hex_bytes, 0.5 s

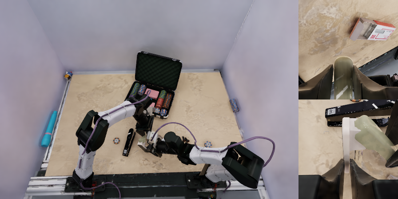R -5 931 301, -87 44 21, 24 1 97, 8. L -3 939 379, 39 90 -19, 88 -42 -21, 28. Camera 1000, 0 83 55, 100 -1 0

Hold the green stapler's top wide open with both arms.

7DC74884780F806C06FFF8637AE7D17F3B217F4FFF
